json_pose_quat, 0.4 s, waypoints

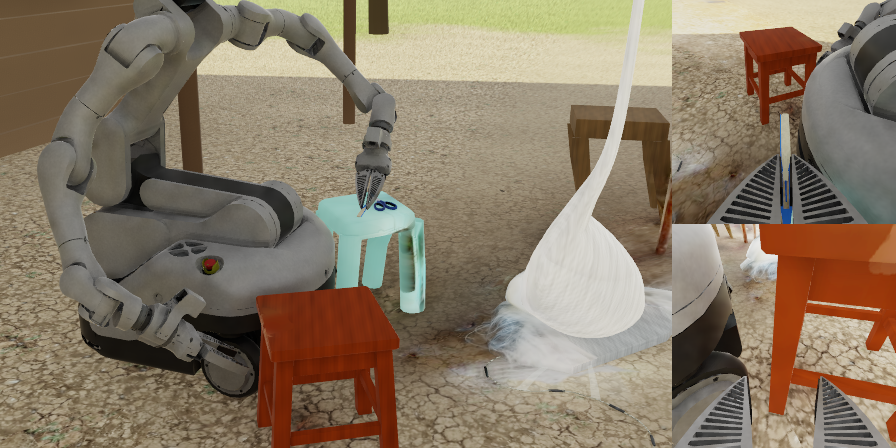R 259 -346 191, 57 56 -60, 70 -72 1, 75. L 374 232 392, 7 -77 -64, -99 -12 3, 9. Camera 971 -1676 1060, -32 88 -34, 94 34 0
{"right": {"position": [0.259, -0.346, 0.191], "rotation": [0.166, -0.829, -0.339, -0.414], "gripper": 0.075}, "left": {"position": [0.374, 0.232, 0.392], "rotation": [0.295, 0.681, -0.596, 0.308], "gripper": 0.009}}

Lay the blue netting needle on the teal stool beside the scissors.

{"left": {"position": [0.304, 0.382, 0.395], "rotation": [0.267, 0.689, -0.605, 0.297], "gripper": 0.004}}
